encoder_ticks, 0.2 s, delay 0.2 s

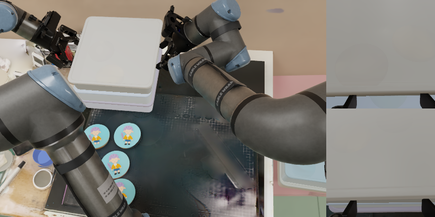R joints -64 -125 -85 -34 127 -51, 678 117 175, 5 69 -72, 100 -8 0, 87. L joints -55 -131 -59 -110 58 139, 680 387 177, -5 -68 -73, -100 8 -1, 87. Camera 13 -7 987, 49 10 -86, 6 -99 -8
1324,620,1083,1662,3488,1468,87,1421,552,1372,796,2707,3625,87

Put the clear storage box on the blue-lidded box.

1332,597,1114,1661,3487,1475,88,1424,530,1402,788,2706,3624,87
